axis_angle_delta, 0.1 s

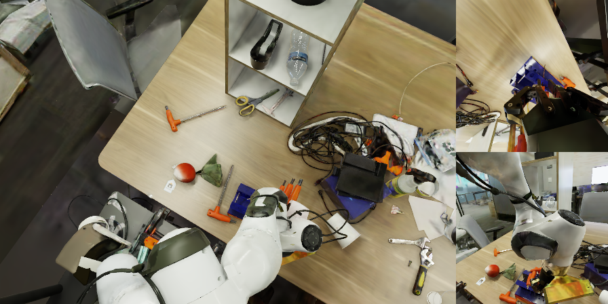R 389 -198 102, 2 27 -96, -76 63 16, 21. Camera 251 -115 1345, 22 13 -97, 54 -84 1

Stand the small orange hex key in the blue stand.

position: 0.6 0.5 -0.4; rotation: -0.06 0.00 -1.00 0.3; gripper: 2.1
